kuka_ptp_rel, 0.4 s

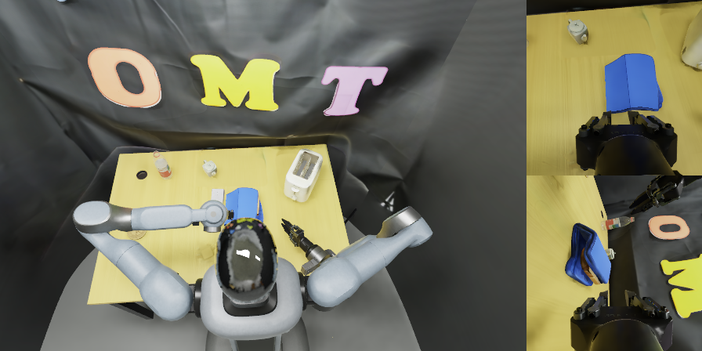R joints 27 28 -135 122 -4 -24 67, 358 -147 145, 81 56 -18, 24 -4 97, 29. L joints -41 -42 75 -133 -153 6 -76, 385 99 203, 40 -5 -91, -11 -99 1, 30. Camera -174 -22 1406, 53 -4 -85, -6 -100 0

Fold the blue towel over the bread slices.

R: GRIP(30.1)
L: PTP_REL {A1 -2.33, A2 0.84, A3 2.02, A4 -0.75, A5 -0.59, A6 -0.02, A7 1.16}
L: GRIP(30.4)
